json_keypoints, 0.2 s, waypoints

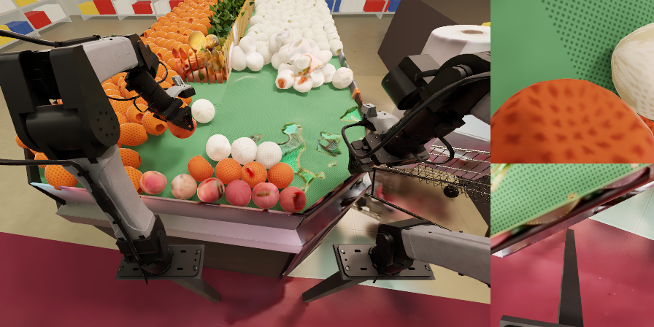R 169 -242 135, 19 4 -98, 19 -98 -1, 94. L 369 257 110, 13 -32 -94, -58 -79 19, 78. Camera -121 36 511, 63 4 -78, 1 -100 -4
{"right": {"points": [146.1, -246.7, 252.7, 158.2, -185.8, 135.4, 180.0, -297.4, 134.7]}, "left": {"points": [353.8, 295.3, 222.4, 341.1, 218.7, 118.7, 397.7, 296.0, 100.5]}}

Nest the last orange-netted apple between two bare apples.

{"right": {"points": [146.0, -246.7, 252.7, 158.2, -185.6, 135.4, 180.0, -297.5, 134.7]}, "left": {"points": [300.7, 330.3, 217.8, 273.9, 252.4, 118.9, 334.6, 318.5, 94.2]}}
